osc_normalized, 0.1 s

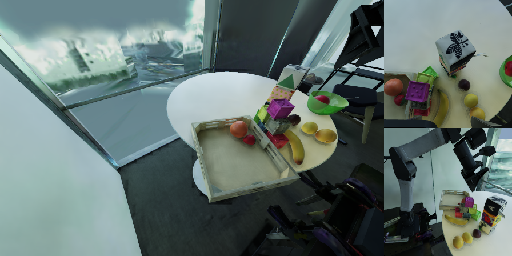R 359 -142 306, 54 -21 -82, -36 -93 0, 74. Camera 307 422 423, 58 -39 -72, -56 -83 0

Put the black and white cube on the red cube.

[0.002, 0.000, 0.003, 0.000, 0.000, 0.000, -1.00]
